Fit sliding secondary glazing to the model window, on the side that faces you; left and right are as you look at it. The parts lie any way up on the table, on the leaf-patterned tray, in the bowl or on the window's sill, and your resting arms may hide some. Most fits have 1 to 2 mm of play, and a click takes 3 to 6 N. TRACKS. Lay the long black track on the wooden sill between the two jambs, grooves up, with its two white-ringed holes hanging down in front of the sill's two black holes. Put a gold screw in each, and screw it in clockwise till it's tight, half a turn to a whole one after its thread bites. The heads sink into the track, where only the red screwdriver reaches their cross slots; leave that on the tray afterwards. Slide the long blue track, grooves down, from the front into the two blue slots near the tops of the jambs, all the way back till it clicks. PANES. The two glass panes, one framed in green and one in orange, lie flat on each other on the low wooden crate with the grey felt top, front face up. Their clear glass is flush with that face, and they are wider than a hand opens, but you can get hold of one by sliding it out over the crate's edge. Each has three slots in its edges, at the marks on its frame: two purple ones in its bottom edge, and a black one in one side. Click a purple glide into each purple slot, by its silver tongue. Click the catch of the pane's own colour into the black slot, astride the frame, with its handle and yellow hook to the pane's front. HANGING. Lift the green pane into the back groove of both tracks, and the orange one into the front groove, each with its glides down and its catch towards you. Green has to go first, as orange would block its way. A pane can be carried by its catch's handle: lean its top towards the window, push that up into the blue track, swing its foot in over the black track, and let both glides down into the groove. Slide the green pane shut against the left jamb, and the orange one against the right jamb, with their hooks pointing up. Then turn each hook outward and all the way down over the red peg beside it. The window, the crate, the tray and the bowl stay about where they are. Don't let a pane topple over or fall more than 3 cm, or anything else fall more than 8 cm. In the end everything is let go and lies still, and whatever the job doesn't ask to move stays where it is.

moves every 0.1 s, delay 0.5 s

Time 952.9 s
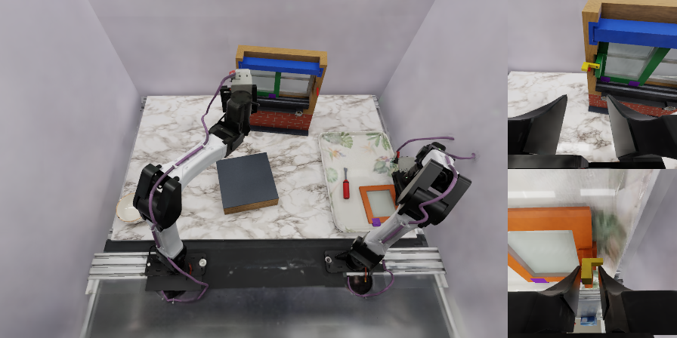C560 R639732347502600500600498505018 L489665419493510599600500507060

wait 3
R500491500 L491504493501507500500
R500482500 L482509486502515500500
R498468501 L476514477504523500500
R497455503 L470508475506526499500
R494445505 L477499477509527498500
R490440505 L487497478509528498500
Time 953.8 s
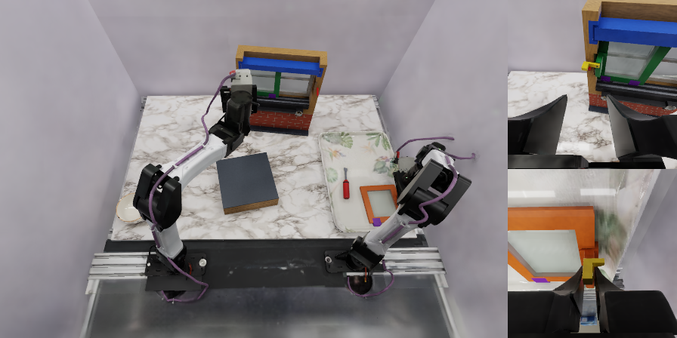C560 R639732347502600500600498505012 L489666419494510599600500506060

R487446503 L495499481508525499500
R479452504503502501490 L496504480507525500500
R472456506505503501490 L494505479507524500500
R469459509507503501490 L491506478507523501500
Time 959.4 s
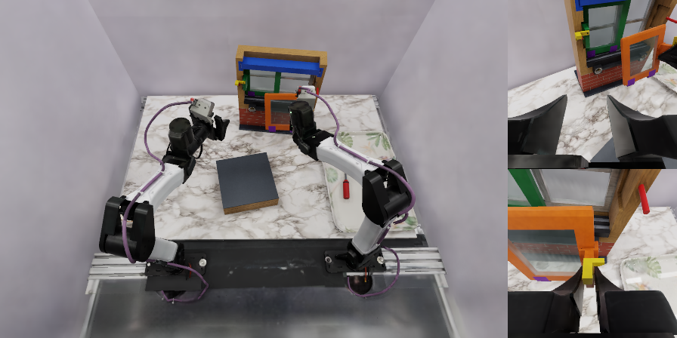C560 R545690417511533594599492491012 L474675403547503588588500453060

R495465515513501508490
R496467514513501508490
R496474511511501506490
R498484507507501505490
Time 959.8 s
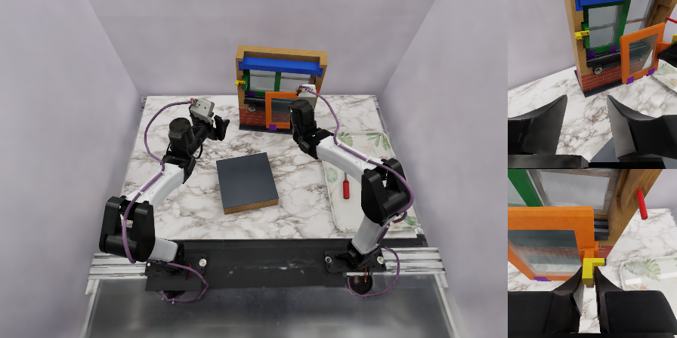C560 R545689418512532594599491491012 L474675403547503588588500453060

R498491504504501503490
R499495502502501502490
hold
hold
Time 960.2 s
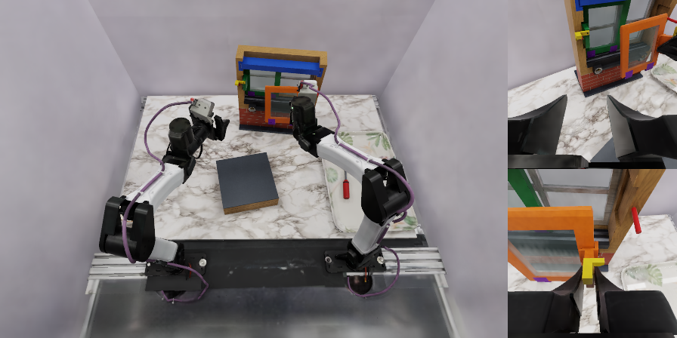C560 R544684420511527596599495490012 L474675403547503588588500453060

R501502499
R501502499
hold
hold
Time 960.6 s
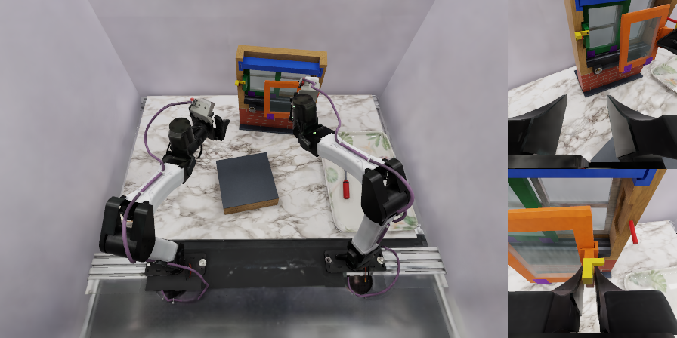C560 R544680422511522597599499489012 L474675403547503588588500453060

hold
hold
hold
hold
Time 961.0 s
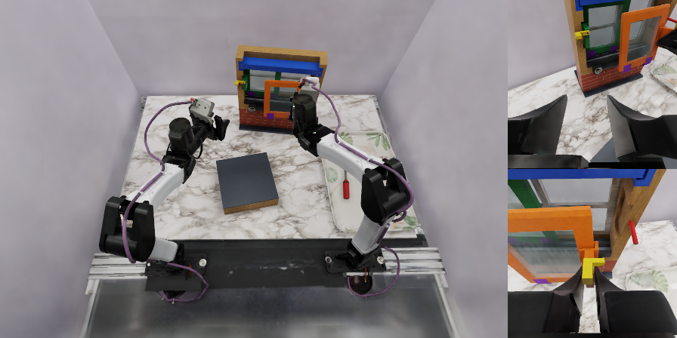C560 R544680422511522597599500489012 L474675403547503588588500453060

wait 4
R500501502
R500501505
R500501507500499500490
R500500509
R501499510501500501490
R500497510
R500496511
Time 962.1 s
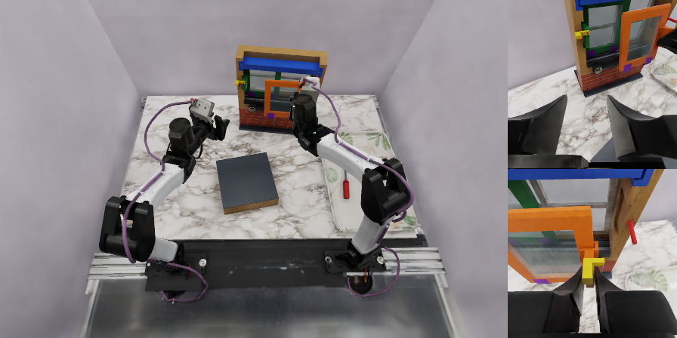C560 R544680422511522597599500488012 L474675403547503588588500453060

R499495511
R499494511502498502490
R499494511502498502490
R499495510502498502490
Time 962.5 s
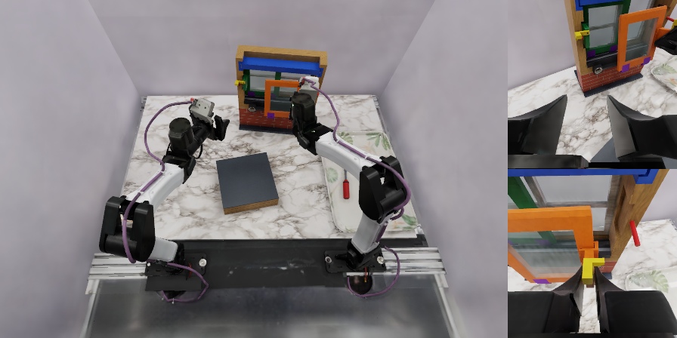C560 R544682424512523597599499487012 L474675403547503588588500453060

R498495510502498502490
R498495511502498502490
R498495512502498503490
R498494511502498503490
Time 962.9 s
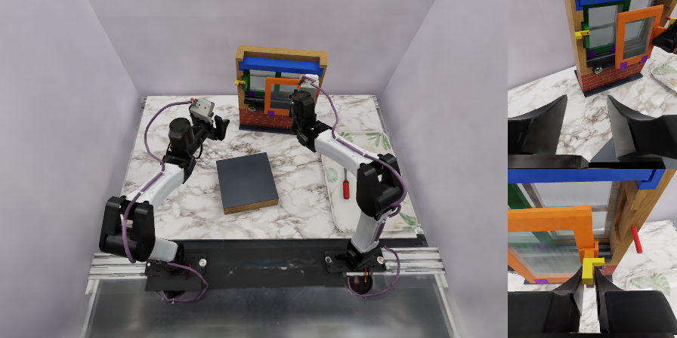C560 R544682426513522597599500487012 L474675403547503588588500453060

R498494508502498503490
R498495505502498502490
R497495503501498502490
R497495503
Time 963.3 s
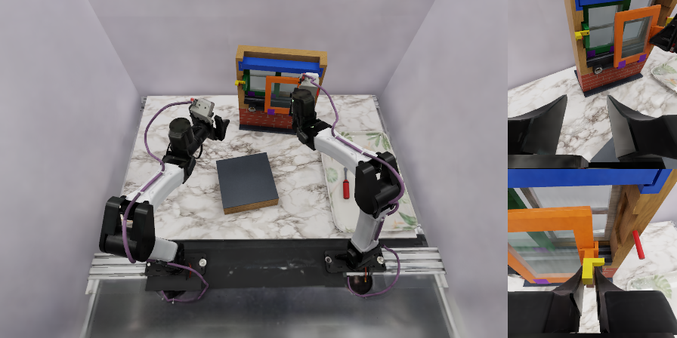C560 R545682429513522597599500487012 L474675403547503588588500453060

R497495503
R498496502
hold
hold
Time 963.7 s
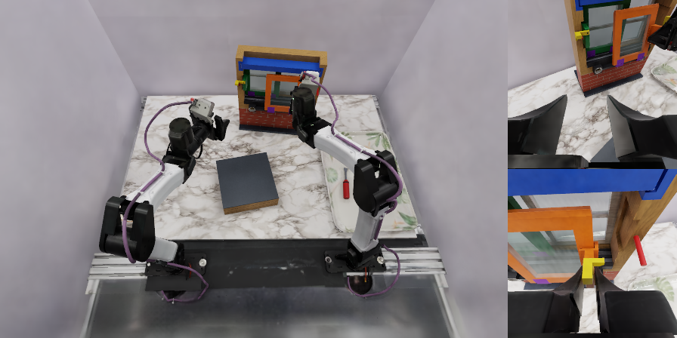C560 R545682430513522597599501487012 L474675403547503588588500453060

hold
hold
hold
hold
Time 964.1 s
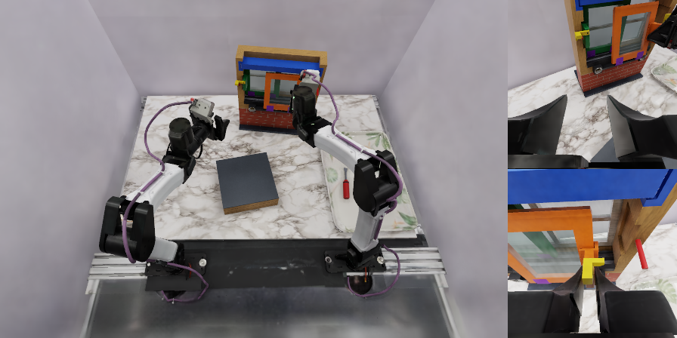C560 R544681431511521597599503488012 L474675403547503588588500453060

hold
R500498500
R500495500
R500492500
R500492499
R501492499
R501493498499501498490
R501492498
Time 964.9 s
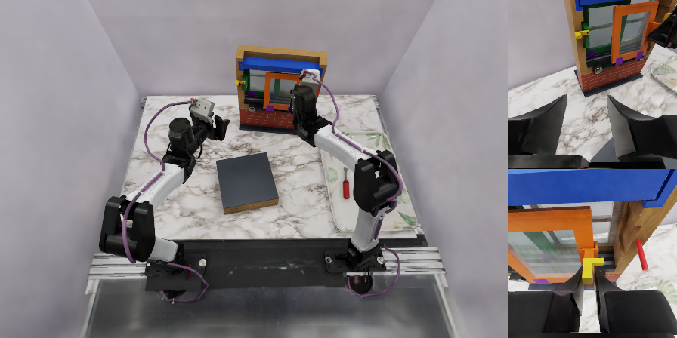C560 R544680431511521597599503488012 L474675403547503588588500453060

R501492499500501499490
R502492498
R502493498501501498490
R503492498
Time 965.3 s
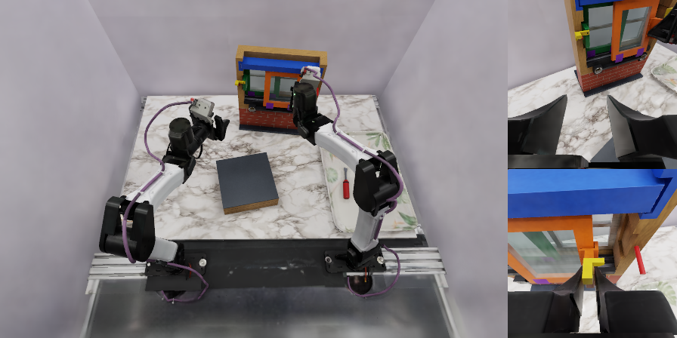C560 R544678432511521597599504488012 L474675403547503588588500453060

R503491499
R503491499
R503492498
R503495498
